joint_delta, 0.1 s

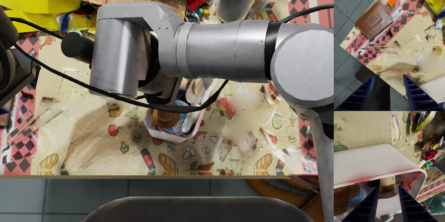R joints -103 -20 97 -77 -86 86 -76, 387 -67 96, 15 -34 -93, 91 -32 26, 37. L joints -78 79 -65 -119 91 85 -17, 331 232 182, 6 6 -100, 71 -70 0, 57. Camera 148 1 858, 23 -4 -97, -1 -100 4

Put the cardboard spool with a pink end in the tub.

R463465463454467522501499 L500500500500500500500499
